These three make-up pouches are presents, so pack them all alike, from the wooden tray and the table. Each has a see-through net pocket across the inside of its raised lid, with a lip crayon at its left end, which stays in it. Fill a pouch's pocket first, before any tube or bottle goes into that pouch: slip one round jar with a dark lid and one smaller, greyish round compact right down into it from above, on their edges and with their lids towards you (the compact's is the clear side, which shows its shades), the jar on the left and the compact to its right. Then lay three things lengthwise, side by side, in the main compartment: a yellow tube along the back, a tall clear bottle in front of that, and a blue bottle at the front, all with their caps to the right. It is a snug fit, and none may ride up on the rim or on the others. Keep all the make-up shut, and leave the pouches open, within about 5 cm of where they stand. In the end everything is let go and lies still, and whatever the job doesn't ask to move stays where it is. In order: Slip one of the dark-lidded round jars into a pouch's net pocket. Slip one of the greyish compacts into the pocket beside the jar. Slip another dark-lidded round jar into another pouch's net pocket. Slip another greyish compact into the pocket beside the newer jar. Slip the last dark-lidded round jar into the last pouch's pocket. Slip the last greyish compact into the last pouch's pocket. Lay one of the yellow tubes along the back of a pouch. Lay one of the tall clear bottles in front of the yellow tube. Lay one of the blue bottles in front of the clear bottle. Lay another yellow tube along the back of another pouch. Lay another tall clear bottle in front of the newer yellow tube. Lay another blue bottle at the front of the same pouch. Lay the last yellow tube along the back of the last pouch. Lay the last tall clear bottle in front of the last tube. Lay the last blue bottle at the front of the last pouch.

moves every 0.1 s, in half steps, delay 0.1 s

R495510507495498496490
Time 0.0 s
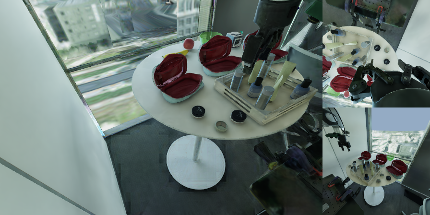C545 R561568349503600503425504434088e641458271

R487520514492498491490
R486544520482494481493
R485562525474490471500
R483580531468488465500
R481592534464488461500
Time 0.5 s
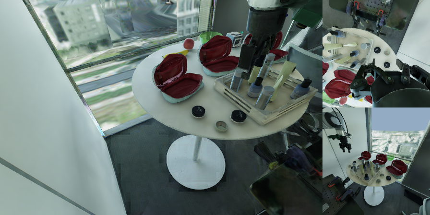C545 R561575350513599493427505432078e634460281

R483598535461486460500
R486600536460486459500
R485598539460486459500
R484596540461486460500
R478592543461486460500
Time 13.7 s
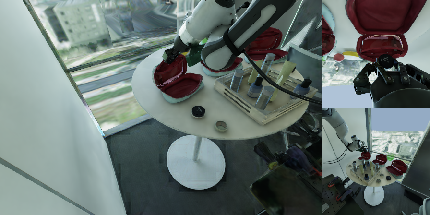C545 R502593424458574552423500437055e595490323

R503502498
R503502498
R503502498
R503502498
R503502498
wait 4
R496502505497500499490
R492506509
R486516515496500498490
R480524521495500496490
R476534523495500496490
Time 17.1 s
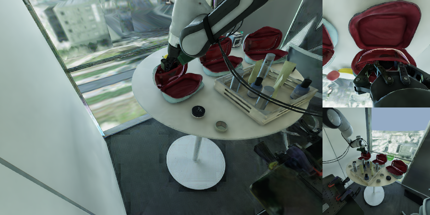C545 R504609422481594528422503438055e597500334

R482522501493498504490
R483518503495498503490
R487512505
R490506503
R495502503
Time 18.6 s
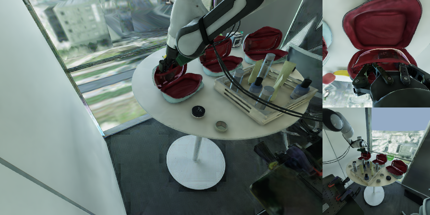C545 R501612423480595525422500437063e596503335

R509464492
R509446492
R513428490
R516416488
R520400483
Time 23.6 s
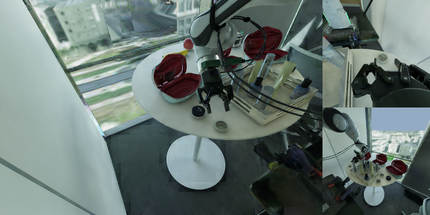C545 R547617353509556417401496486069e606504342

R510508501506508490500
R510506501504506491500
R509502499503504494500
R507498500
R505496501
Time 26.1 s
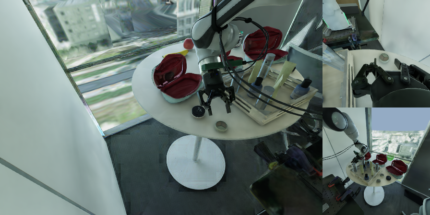C545 R548620351509557419401501490069e607503342

R503522461
R502516464
R499506475
R498500480
R496498481
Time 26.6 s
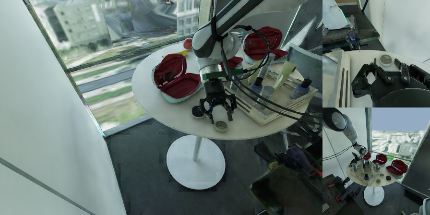C545 R550625346511557419401502489069e606502341

R496498481
R495498480
R494500482
R495500484
R495496487
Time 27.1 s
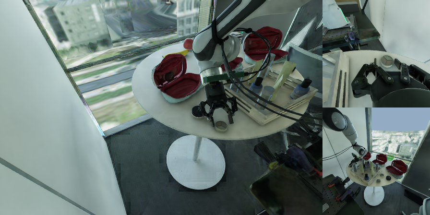C545 R550627344511558419401503489069e606502341

R494494490
R492492491
R492490493
R492490493
R492490493
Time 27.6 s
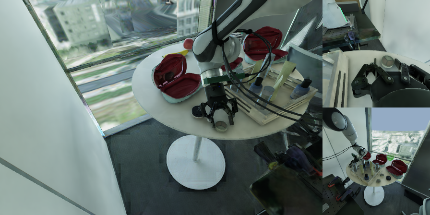C545 R550627343511558419401502488069e606502341

R493490495
R495494496
R497496499499502503460
R500500500500502500460
R500500500500500500460
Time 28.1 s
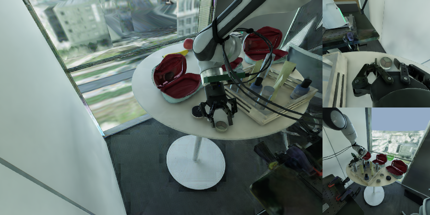C545 R549626343509557419401500489055e606501340

R501500502500500500460
R500500500500500500460
R500500500500500500460
R500500500500500500460
hold
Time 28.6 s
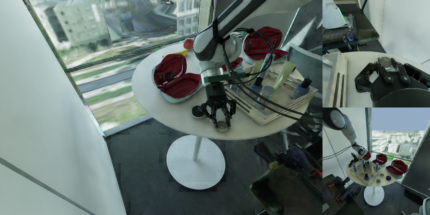C545 R549626343509557419401500490045e606500340

hold
R501486502
R505472504
R498452517503498501490
R493438527506498503490
R483436547517494506490
R476442562526490508490
R471450577535486512490
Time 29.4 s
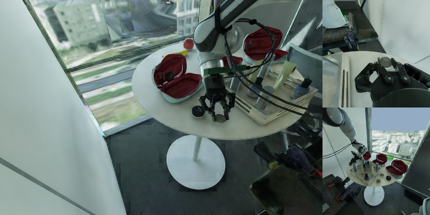C545 R546618348506563423401497489045e608496338

R470462587543482514490
R479478568534484510490
R475480568536482509490
R471484570538482510490
R478490557532484507490
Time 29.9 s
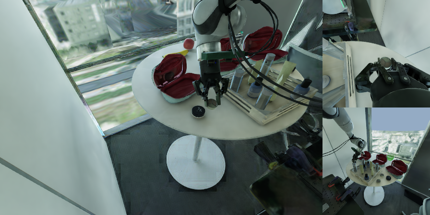C545 R540611362504579439402490482045e609489333

R474484563535484508490
R472482572540482509490
R481486559532486507490
R482482564536484509490
R478480570540484509490
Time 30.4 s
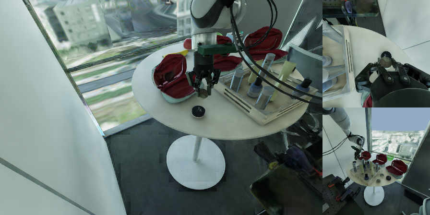C545 R534608372500590456404487473045e609486329

R486486559534486506490
R482482561536484507490
R477480569540484509490
R485484557534486506490
R481482562535486508490
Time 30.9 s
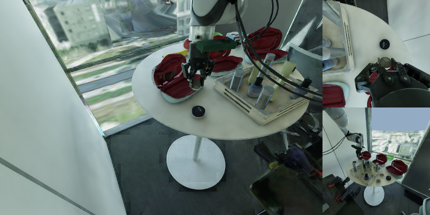C545 R528604385494597477408486465045e609483326

R478478570540484509490
R483484558534486506490
R480480560536484507490
R475478568539484507490
R479482556532486507490
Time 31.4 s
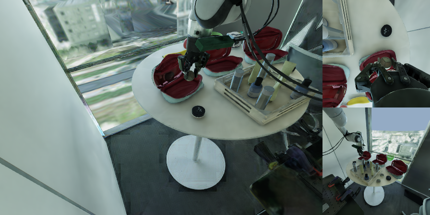C545 R523600396486599497411487456045e609481324

R478482561535486508490
R473480569539484507490
R479484556533486504490
R472484560535486508490
R463484568538484510490
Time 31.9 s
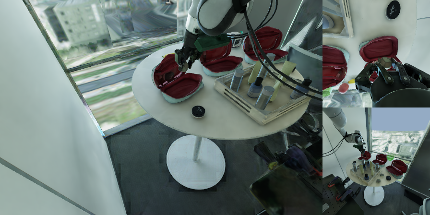C545 R518596407478596516415489449045e608481324

R472490555532486507490
R467492559534486506490
R462494559534486506490
R462496554531486505490
R463504552525490504490
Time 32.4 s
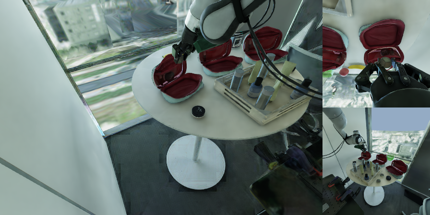C545 R513591417469589534419495441045e607482324

R464508546520492502490
R464510546517494502490
R463510544514494501490
R462510543512494500490
R468516537509496499490
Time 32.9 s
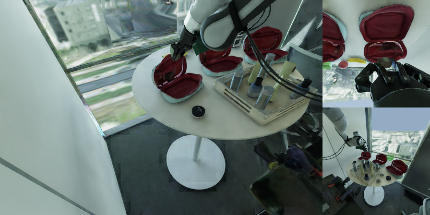C545 R511590423465585540421497439045e605484325

R471522533508496498490
R475528528507496496490
R476532526507496496490
R476528523505496497490
R477522520505496497490
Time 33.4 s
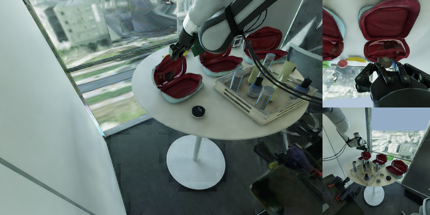C545 R510593425465584542421498438045e603486326

R479516519505496497490
R479512519505496497490
R481512518505496497490
R481512518505496497490
R483512514
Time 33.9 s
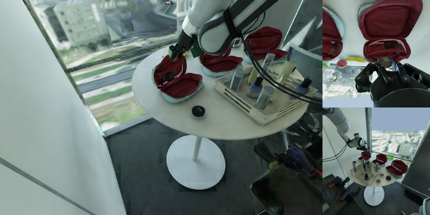C545 R509594426465584542422499437045e602488327

R485508511
R491502508
R495498503
R500494500
R503496498
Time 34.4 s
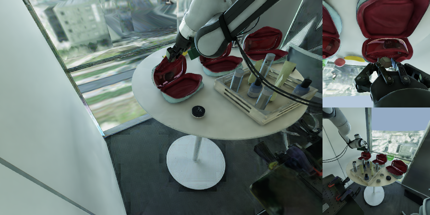C545 R506595428465583543423500436045e601490329

R505496497
R505498497
R504498495
R504498495
R504498495
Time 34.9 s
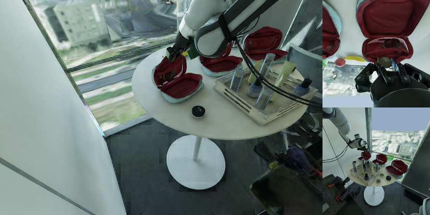C545 R506595428465583543422500437045e601490328

R504498495
R504498495
R504498495
R504498495
R504498495
R504500495
R504500495
R504500495
R504502495
R502500496
hold
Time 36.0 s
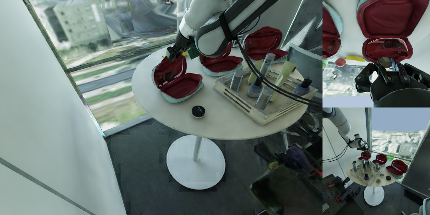C545 R507595427465583543422500437045e601490328

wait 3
R494504506
R491506508
R482516513499498498490
R475524517
R473536518
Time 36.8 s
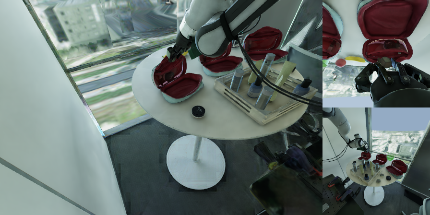C545 R507595427466584542422500437045e601490328

R473546521
R477554520497498499490
R480556521496498498490
R483546522495498496490
R484538521495498496490
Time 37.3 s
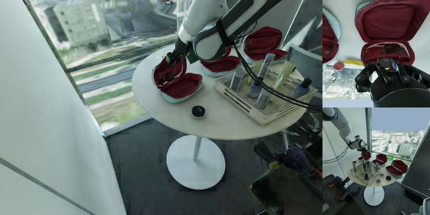C545 R507602426468586540422500437045e599493330

R488530523492496493490
R493528525489496493490
R499530526485496490490
R502530527485496490490
R498528524487496494490
